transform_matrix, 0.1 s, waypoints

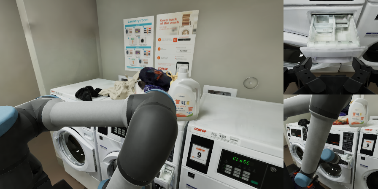R 436 -266 -282, 70 4 -71, 5 -100 -1, 85. Camera -34 -497 402, 79 52 -33, 55 -84 0
matrix: 0.710 0.052 0.703 0.436 0.030 -0.999 0.043 -0.266 0.704 -0.010 -0.710 -0.282; gripper: 0.085

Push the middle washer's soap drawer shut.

matrix: 0.715 0.044 0.698 0.496 0.028 -0.999 0.034 -0.265 0.699 -0.005 -0.716 -0.287
